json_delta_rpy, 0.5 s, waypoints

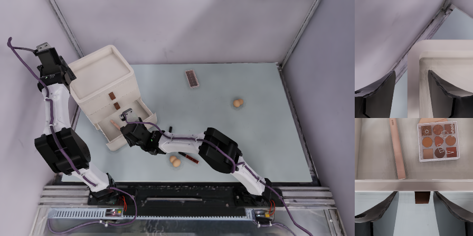R 272 236 64, 66 53 -53, 61 -79 -3, 48. L 429 517 272, 68 53 -51, 62 -78 1, 45. Camera -175 7 949, 51 3 -86, 1 -100 -2

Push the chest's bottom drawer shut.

{"right": {"position": {"x": 59.4, "y": 38.1, "z": -3.7}, "rotation": {"roll": 1.8, "pitch": -4.2, "yaw": 0.1}, "grip": 0.57}, "left": {"position": {"x": 0.0, "y": 0.0, "z": 0.1}, "rotation": {"roll": 0.0, "pitch": -0.1, "yaw": -0.1}, "grip": 0.52}}
